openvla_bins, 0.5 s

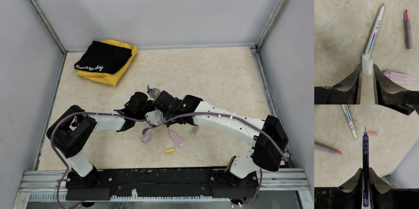R 94 23 892, -7 0 100, -31 -95 -2, 9. L 29 61 1009, 75 -10 65, 65 23 -72, 14. Camera 962, -4 -49 -87

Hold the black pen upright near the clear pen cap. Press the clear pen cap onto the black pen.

92 137 115 138 153 66 0 114 142 125 182 169 162 0
